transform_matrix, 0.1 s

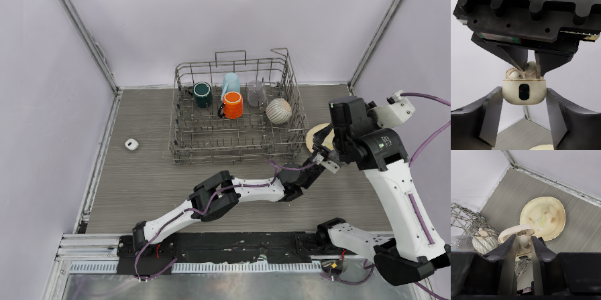R 255 -338 356, 68 -61 -39, -73 -57 -39, 21. L 259 -316 320, 51 -58 64, -59 -78 -23, 54. Camera -172 10 941, 51 2 -86, -1 -100 -3
right matrix: -0.016 -0.729 0.685 0.255 -0.550 -0.565 -0.615 -0.338 0.835 -0.386 -0.391 0.356; gripper: 0.021
left matrix: -0.630 -0.585 0.511 0.259 0.254 -0.776 -0.577 -0.316 0.734 -0.234 0.637 0.320; gripper: 0.054

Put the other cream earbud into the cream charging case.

right matrix: -0.022 -0.726 0.687 0.256 -0.547 -0.567 -0.616 -0.336 0.837 -0.390 -0.385 0.352; gripper: 0.015
left matrix: -0.631 -0.583 0.512 0.259 0.251 -0.777 -0.577 -0.316 0.734 -0.236 0.636 0.320; gripper: 0.043
